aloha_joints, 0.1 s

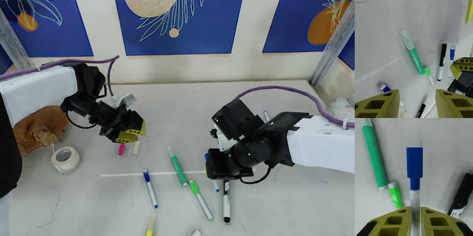R joints 36 99 64 -33 -6 32, 304 -68 65, 23 31 -92, 12 -95 -29, 8. L joints -7 125 103 -68 48 1, 403 131 108, -10 -73 -67, -8 -67 74, 33. Camera 40 38 560, 68 -3 -73, -4 -100 0
[-0.115, 2.190, 1.794, -1.178, 0.841, 0.022, 0.36, 0.621, 1.723, 1.112, -0.579, -0.107, 0.566, 0.08]

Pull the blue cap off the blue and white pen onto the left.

[-0.144, 2.171, 1.739, -1.102, 0.913, -0.031, 0.36, 0.566, 1.636, 0.988, -0.321, -0.315, 0.779, 0.00]
